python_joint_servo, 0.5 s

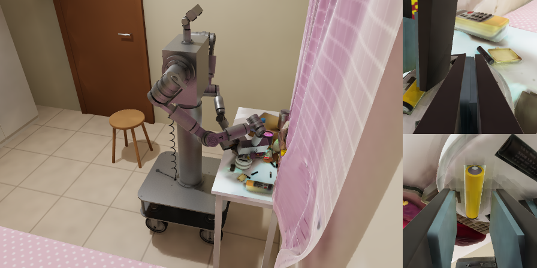R joints 137 -97 47 54 54 -87 -75, 396 -134 72, -19 43 -88, -91 -41 0, 21. L joints -90 -110 151 -44 131 17 -126, 354 -139 69, 58 -75 -31, -79 -61 0, 0. Torso joints 33. Base. Camera 459 -1511 1138, -20 80 -56, 97 24 0
right.servo_j([2.400, -1.692, 0.815, 0.936, 0.941, -1.525, -1.312])
right.gripper.move(0.021)
left.servo_j([-1.577, -1.919, 2.642, -0.770, 2.283, 0.294, -2.203])
left.gripper.move(0.000)
torso.move(0.033)
base.move(0.000, 0.000, 0.000)

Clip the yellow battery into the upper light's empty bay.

right.servo_j([2.407, -1.696, 0.835, 0.953, 0.937, -1.536, -1.182])
right.gripper.move(0.020)
left.servo_j([-1.560, -1.927, 2.611, -0.788, 2.259, 0.262, -2.146])
